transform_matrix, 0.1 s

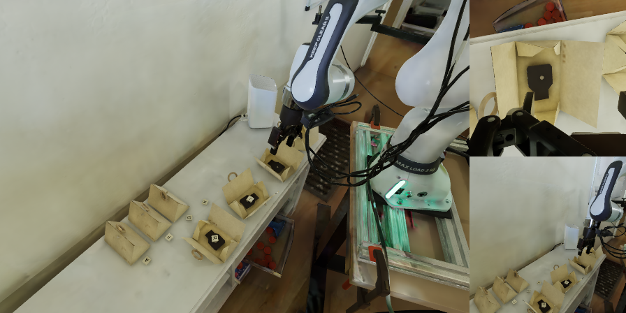R 326 -58 114, 10 23 -97, 49 84 25, 88. Camera 298 571 764, 19 -64 -75, -96 -29 0
matrix: -0.868 0.487 0.099 0.326 0.496 0.836 0.234 -0.058 0.031 0.253 -0.967 0.114; gripper: 0.088

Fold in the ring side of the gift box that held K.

matrix: -0.867 0.484 0.120 0.310 0.499 0.840 0.213 -0.076 0.002 0.244 -0.970 0.118
